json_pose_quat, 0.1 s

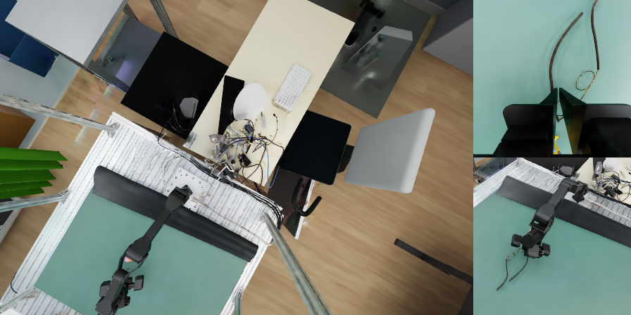R 204 -530 39, -7 -37 -93, -58 -74 34, 2. Camera 42 332 969, -4 3 -100, 58 81 0
{"arm": {"position": [0.204, -0.530, 0.039], "rotation": [0.191, 0.932, -0.306, 0.023], "gripper": 0.002}}

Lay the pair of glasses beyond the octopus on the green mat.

{"arm": {"position": [0.204, -0.531, 0.035], "rotation": [0.196, 0.932, -0.305, 0.017], "gripper": 0.026}}
